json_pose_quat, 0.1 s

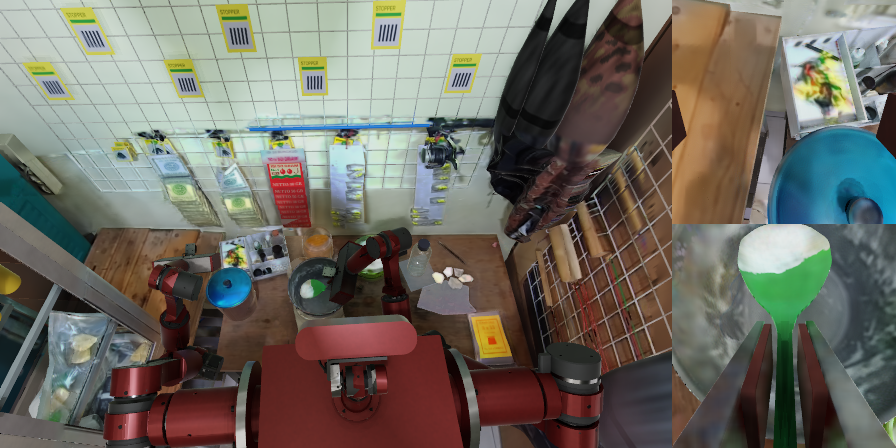R 381 33 196, 10 40 -91, 97 -24 1, 11. L 474 420 242, 60 -1 -80, 2 -100 3, 92. Camera -113 20 1267, 55 -1 -83, -6 -100 -3
{"right": {"position": [0.381, 0.033, 0.196], "rotation": [0.129, -0.768, -0.605, -0.168], "gripper": 0.011}, "left": {"position": [0.474, 0.420, 0.242], "rotation": [0.011, 0.948, 0.016, 0.317], "gripper": 0.092}}

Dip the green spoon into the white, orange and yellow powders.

{"right": {"position": [0.373, 0.032, 0.157], "rotation": [0.130, -0.768, -0.604, -0.169], "gripper": 0.000}}
